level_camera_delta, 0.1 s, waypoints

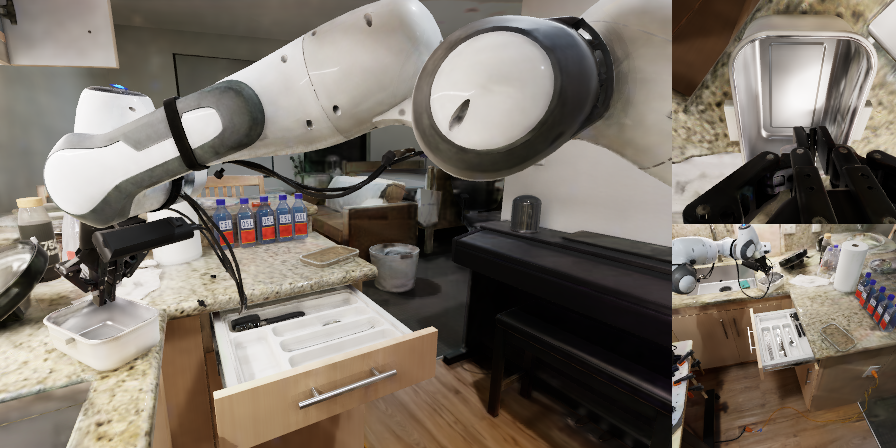R -401 238 516, -33 93 17, -46 0 -89, 10. Camera 344, 0 22 97, 100 2 0

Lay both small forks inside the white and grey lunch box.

R508547498499500500490
